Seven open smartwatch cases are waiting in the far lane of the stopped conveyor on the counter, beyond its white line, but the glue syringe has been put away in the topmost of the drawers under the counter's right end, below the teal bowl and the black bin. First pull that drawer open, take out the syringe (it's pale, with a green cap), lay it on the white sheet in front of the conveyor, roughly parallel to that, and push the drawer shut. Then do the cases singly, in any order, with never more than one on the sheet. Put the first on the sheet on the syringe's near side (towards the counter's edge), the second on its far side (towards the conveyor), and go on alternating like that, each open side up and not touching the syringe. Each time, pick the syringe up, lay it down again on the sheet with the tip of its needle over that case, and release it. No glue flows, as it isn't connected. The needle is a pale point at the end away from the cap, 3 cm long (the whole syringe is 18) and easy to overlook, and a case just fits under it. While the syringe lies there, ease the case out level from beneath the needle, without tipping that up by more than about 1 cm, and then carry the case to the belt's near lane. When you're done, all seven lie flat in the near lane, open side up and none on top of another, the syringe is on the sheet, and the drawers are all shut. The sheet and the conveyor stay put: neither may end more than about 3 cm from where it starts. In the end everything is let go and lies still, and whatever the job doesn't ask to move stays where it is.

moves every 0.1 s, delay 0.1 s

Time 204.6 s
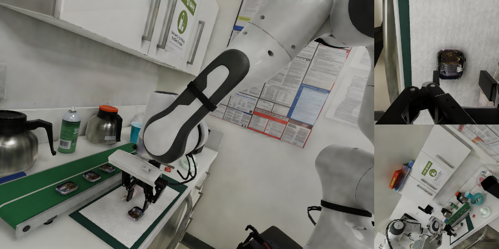C513 R490603372500600501407500536056e562456334

R484489564
R485496551
R486500537499500499500
R488502521
R490501510
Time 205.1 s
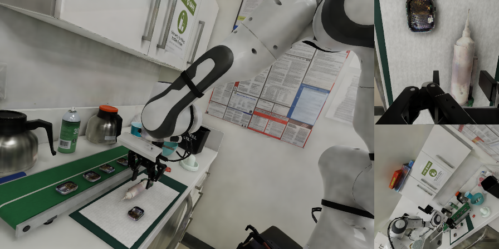C513 R487600390500600501408500539056e561457339

R491499505
R493498503
R493497503
R494497502
R495497503
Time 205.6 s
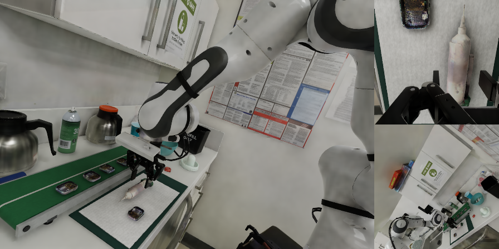C513 R486600391501600501408500539056e559459339

R497498503
R499500503
hold
hold
hold
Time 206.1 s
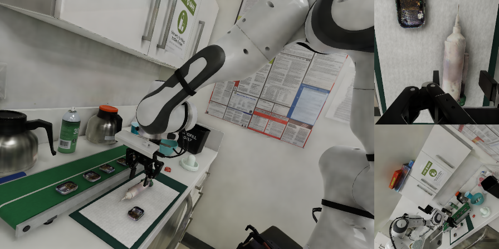C513 R485600392500600500408500538056e558459340

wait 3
R500506499500501500500
R500513498
R500520498500502500500
R500526499501503501500
R498525502502502501500
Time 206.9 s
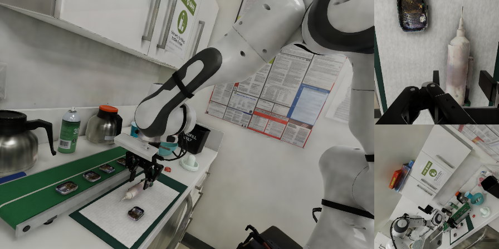C513 R485602391501600499408502539056e557460340

R498523503502502501500
R497517504
R496513504
R496508504502501502500
R496506504502501502500
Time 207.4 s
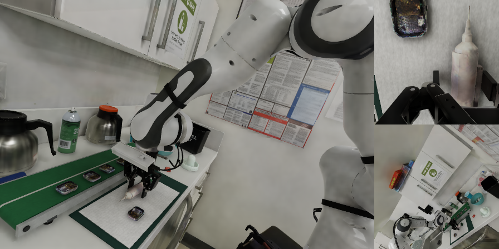C513 R486610391502600498409503542056e552464340

R496504504502500502460
R497503504502500502460
R498503503502500502460
R500504502501500501460
R502505501501500501468
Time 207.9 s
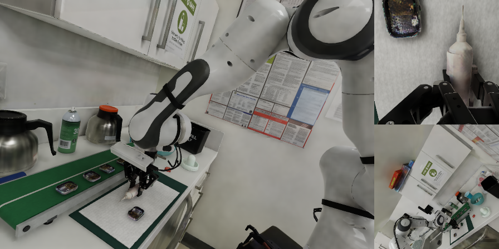C513 R484610391501600499409501542030e552464340

R502506501501500501474
R502498501501500501474
R502491501501500501474
R514478498501499501490
R526465495501497501490
R541469492501495501490
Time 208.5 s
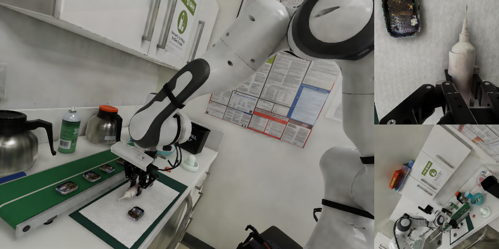C513 R485609392501600499409501542027e553464340

R553477486501494500490
R549494485500495500490
R538507487501496501490
R524512491502497501490
R513513494502498502490
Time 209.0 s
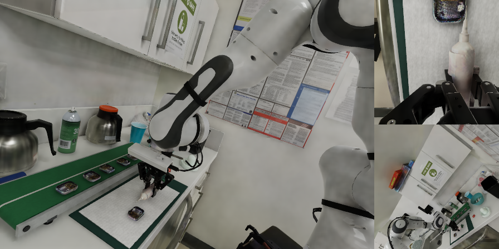C513 R498607389502600499407502538027e560458340

R505510496
R502509499
R501507501
R501505502
R502505501
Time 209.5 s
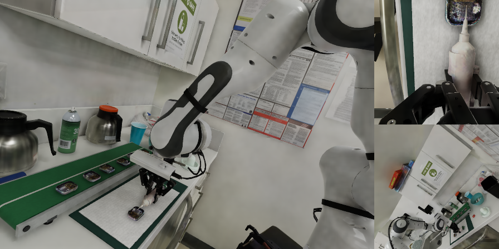C513 R500610388501600499407502537027e560458340

R502505501
R502505501
R502505501
R502505501
R502505501
R502505501
R502505501
R501501501502500501540
R500497501502500501540
R498497495502500501540
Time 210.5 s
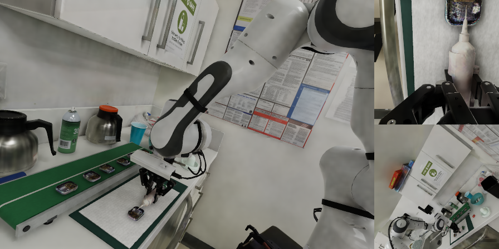C513 R500610388501600499407502537031e560458340

R496496489502500501530
R490495473502501501521
R485494458502502501511
R484494453502503501500
R486495454502503501500
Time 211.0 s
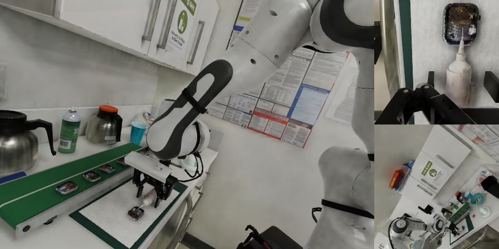C513 R496610381501600499407502537067e559458338

R492498465502502501500
R496502475
R499504484502502501500
R500506490502502501500
R500506493502502501500
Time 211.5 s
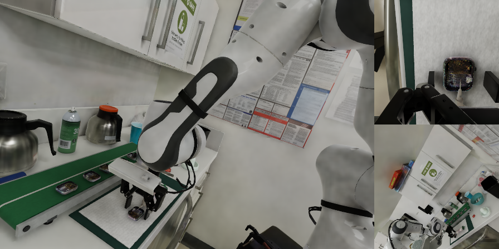C513 R492611368501600498407502537067e558458333

R500506495502503501500
R500504496502503501500
R501504496502502501500
R501504496502502501500
R501504496
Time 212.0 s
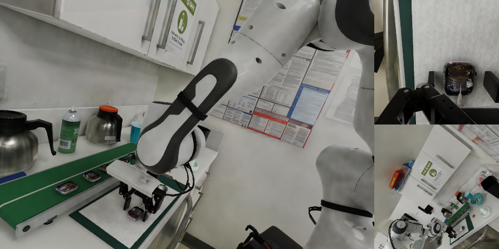C513 R491611368501600498407502537067e558459333

R502504497
R502504497
R502504497
R503504497
R503504497
R501500499501501500494
R499497500501501500494
